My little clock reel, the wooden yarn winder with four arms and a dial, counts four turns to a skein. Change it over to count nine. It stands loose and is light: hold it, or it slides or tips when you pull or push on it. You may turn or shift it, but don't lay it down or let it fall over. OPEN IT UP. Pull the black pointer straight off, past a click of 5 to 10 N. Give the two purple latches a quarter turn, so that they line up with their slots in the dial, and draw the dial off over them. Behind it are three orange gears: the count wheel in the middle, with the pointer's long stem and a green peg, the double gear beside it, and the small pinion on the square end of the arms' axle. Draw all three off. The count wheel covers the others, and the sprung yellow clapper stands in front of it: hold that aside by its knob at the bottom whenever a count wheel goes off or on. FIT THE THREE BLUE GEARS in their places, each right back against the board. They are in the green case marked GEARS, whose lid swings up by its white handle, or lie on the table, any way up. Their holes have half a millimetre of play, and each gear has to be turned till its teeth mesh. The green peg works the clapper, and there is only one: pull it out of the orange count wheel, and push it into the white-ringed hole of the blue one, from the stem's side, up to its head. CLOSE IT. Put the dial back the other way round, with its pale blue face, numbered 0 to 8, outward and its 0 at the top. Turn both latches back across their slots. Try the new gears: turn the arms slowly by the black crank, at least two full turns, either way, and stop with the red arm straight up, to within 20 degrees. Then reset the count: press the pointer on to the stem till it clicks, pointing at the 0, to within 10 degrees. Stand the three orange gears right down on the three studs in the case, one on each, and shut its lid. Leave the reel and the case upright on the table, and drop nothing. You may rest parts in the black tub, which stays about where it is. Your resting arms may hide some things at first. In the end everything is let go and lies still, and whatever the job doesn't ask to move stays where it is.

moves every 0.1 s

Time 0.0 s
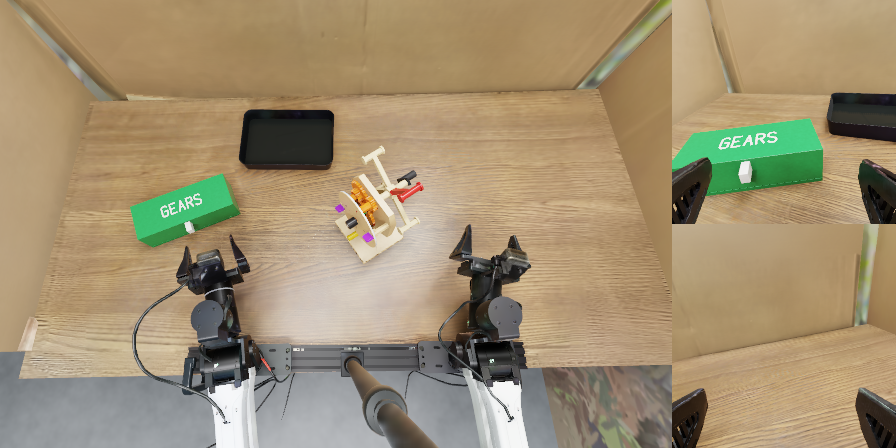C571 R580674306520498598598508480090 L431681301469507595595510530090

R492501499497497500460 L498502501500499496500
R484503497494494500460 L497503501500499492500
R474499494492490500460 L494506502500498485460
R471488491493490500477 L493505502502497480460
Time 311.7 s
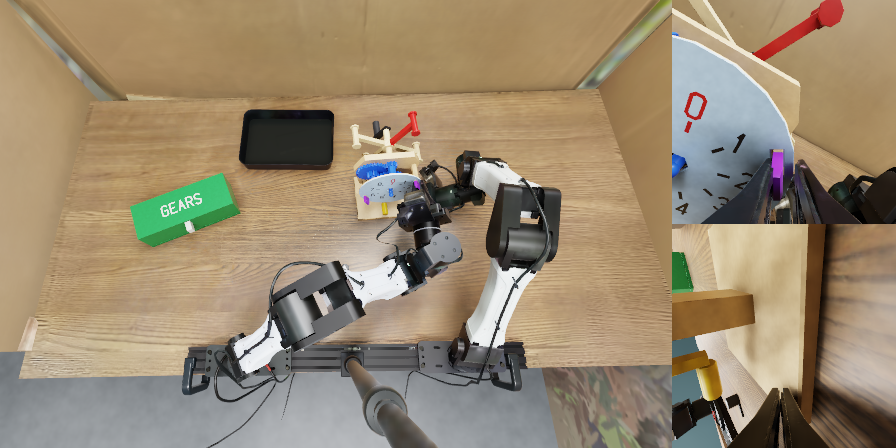C571 R544720336419558495558582505000 L547677334494502600586449506014

R504533481493495489500 L496501495501500500495
R504533481493495489500 L497501495500500501495
R504533481493495489500 L498500496500501501495
R504533481493495489500 L499500496500501501495
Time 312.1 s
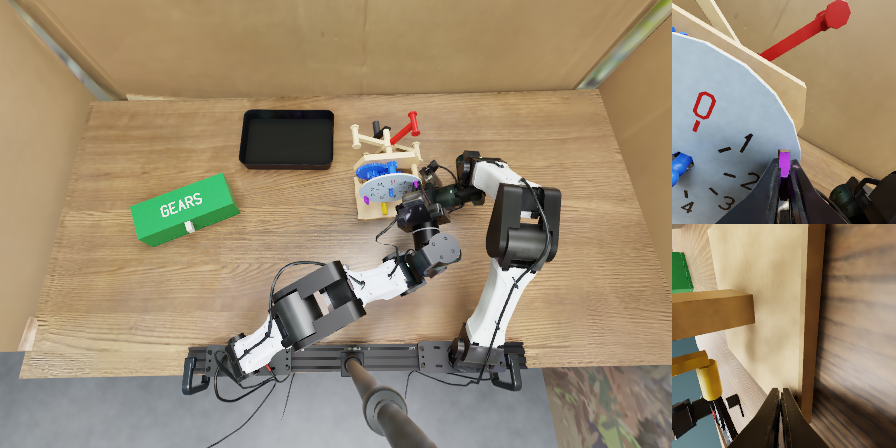C571 R544720336419558495558582505000 L546677334493502600586449507007

R504533481493495489500 L499500496500501501495
R504533481493495489500 L499500496500501501495
R504533481493495489500 L499500496500501501495
R504533481493495489500 L499500496500501501506
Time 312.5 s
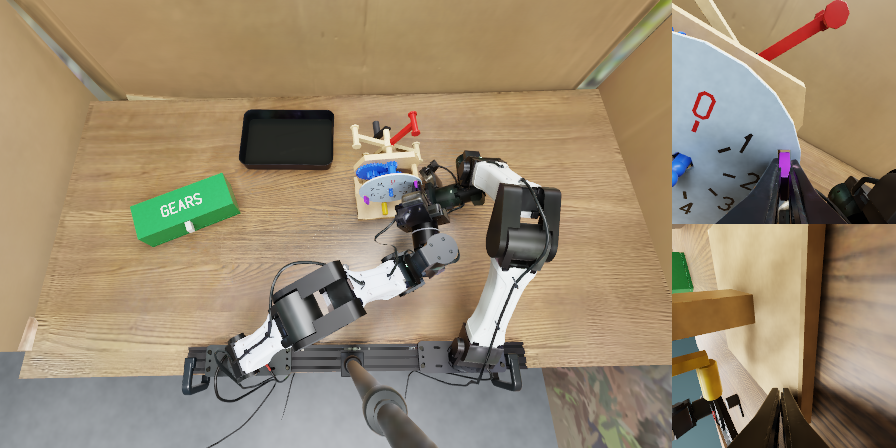C571 R544720336419558495558582505000 L546677334494501600585448506007

R504533481493495489500 L499500496
R504533481493495489500 L498500497
R504533481493495489500 L498500498
R504533481493495489500 L498500498
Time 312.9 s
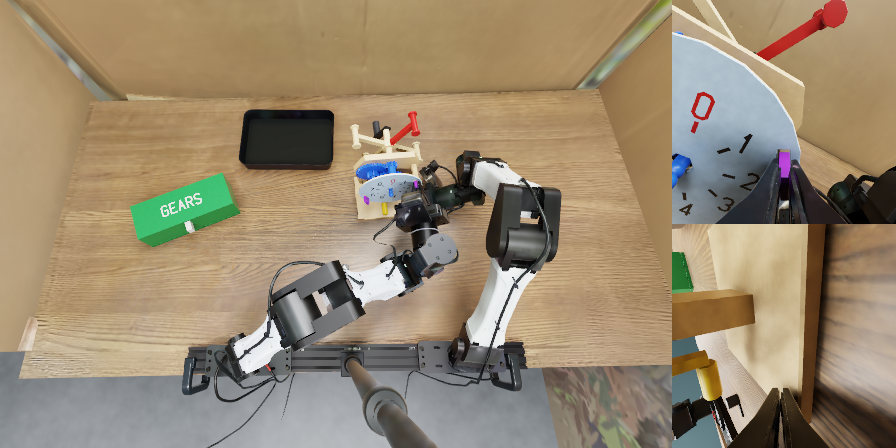C571 R544720336419558495558582505000 L546677334495501600586449505007

R504533481493495489500 L498500498
R504533481493495489500 L498500498
R504533481493495489500 L498500498
R504533481493495489500 L499499499
R504533481493495489500 L499499501
R504533481493495489500 L499499501499498516500
R504533481493495489500 L499499500498499532500
R504533481493495489500 L499499500496499552500
R504533481493495489500 L499499500496499565500
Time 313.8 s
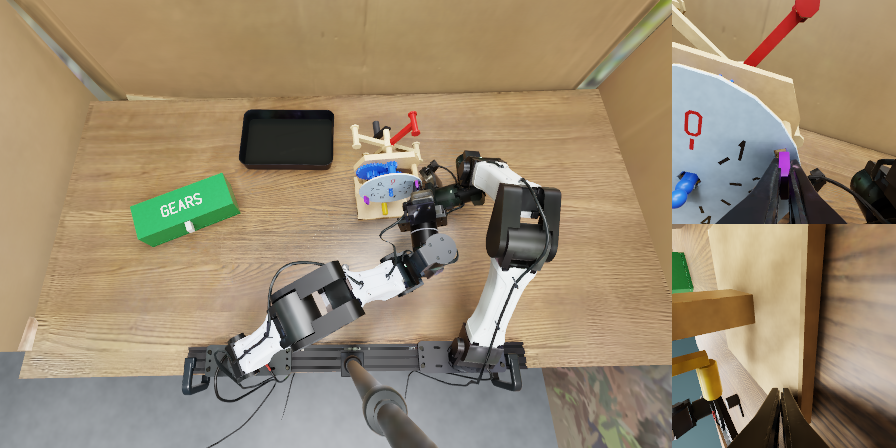C571 R544720336419558495558582505000 L546677334495502600595470505007

R504533481493495489500 L499499501495499574500
R504533481493495489500 L499499501495499578500
R504533481493495489500 L500498500495499577500
R504533481493495489500 L500499500495499576500
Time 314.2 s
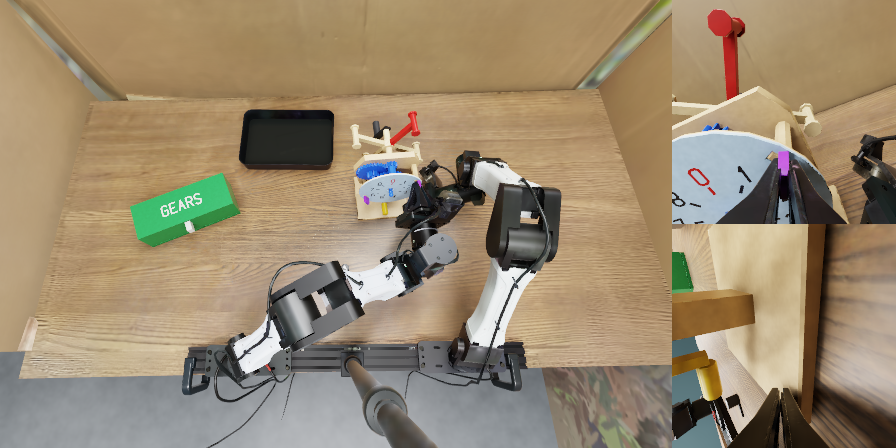C571 R544720336419558495558582505000 L545677334495502600587549504007

R504533481493495489500 L500499501496499566500
R504533481493495489500 L500499501497499557500
R504533481493495489500 L500499501498499538500
R504533481493495489500 L500499501499499522500
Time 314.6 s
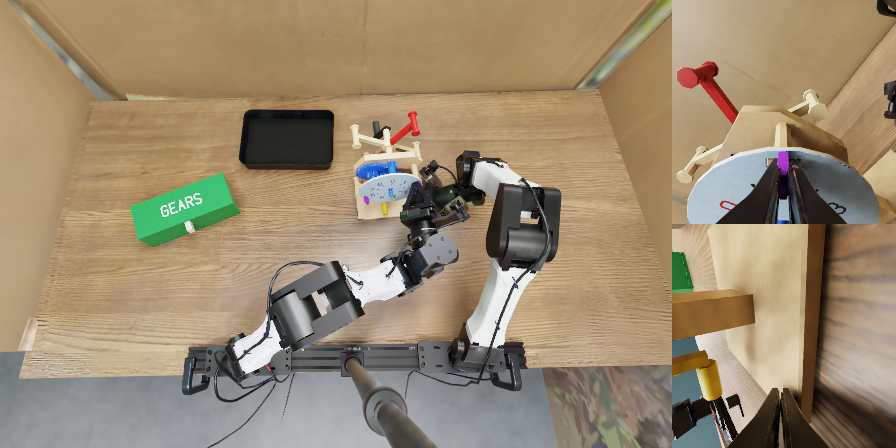C571 R544720336419558495558582505000 L545677334494502600551586501007

R504533481493495489500 L500499501500499510500
R504533481493495489500 L500500500500500500500
R504533481493495489500
R504533481493495489500
R504533481493495489500
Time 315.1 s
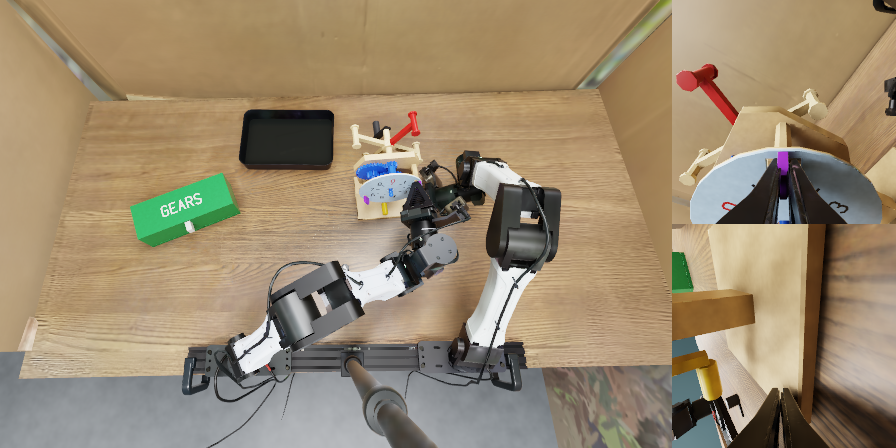C571 R544720336419558495558582505000 L545677334494502600549587501007

R504533481493495489500 L500500501500499499523
R504533481493495489500 L501499503500498498523
R504533481493495489500 L501499503500498497513
R504533481493495489500 L501497502501499496500
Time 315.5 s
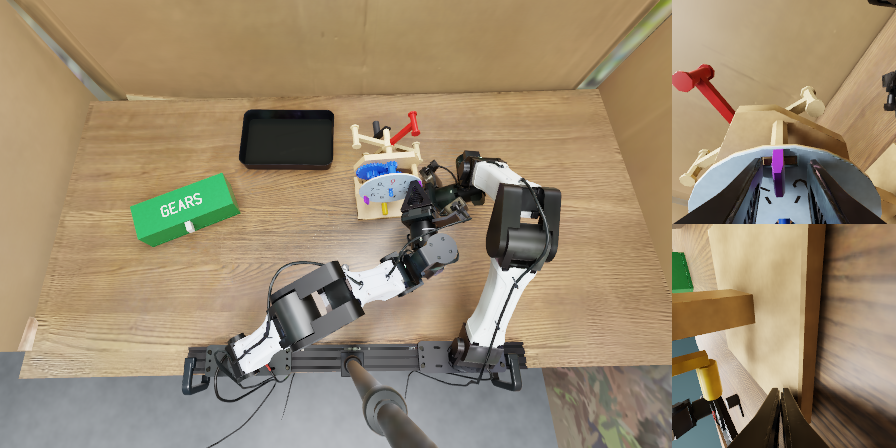C571 R544720336419558495558582505000 L544678334494503600546589501029

R504533481493495489500 L502496494501499495500
R504533481493495489500 L503496487501499495500
R504533481493495489500 L502497479501499493500
R504533481493495489500 L502496472502499491500
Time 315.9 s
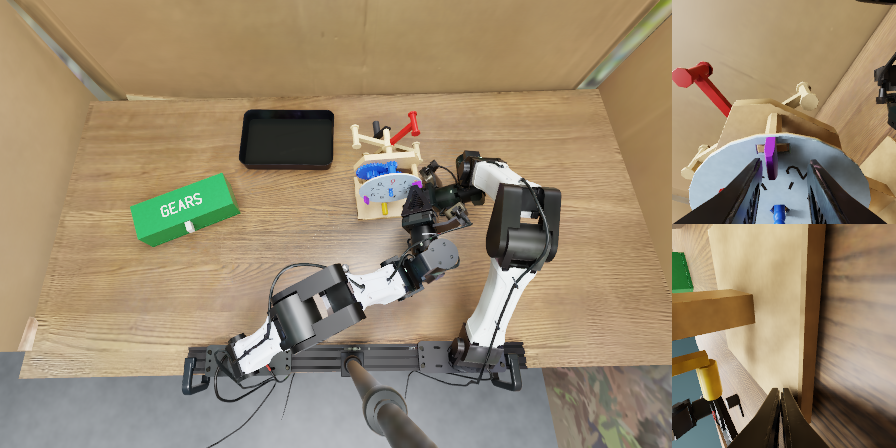C571 R544720336419558495558582505000 L545680330494503600546589500029

R504533481493495489500 L498494474502499484500
R504533481493495489500 L493493479503498478500
R504533481493495489500 L488493486503497472500
R504533481493495489500 L487494490503498469500
